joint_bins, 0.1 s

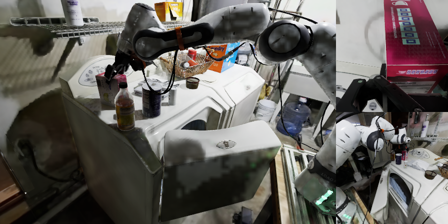R joints -13 51 25 -58 -21 135 8, 887 33 119, 47 5 -88, -6 100 2, 66. Camera 355 615 427, 34 -78 -52, -90 -43 7

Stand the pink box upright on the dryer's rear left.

127 128 129 127 128 128 127 79
